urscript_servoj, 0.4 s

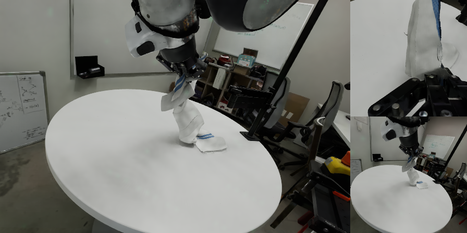R joints 16 31 7 -105 -56 105 -45, 603 53 263, 9 -77 -63, -98 -17 7, 9. Camera 378 460 360, 44 -79 -42, -78 -57 26
servoj([0.2783, 0.5394, 0.1243, -1.8252, -0.9794, 1.8381, -0.7811])
rq_move(228)

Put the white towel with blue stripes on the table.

servoj([0.2547, 0.7526, 0.1164, -1.6648, -1.0736, 1.9284, -0.9330])
rq_move(255)
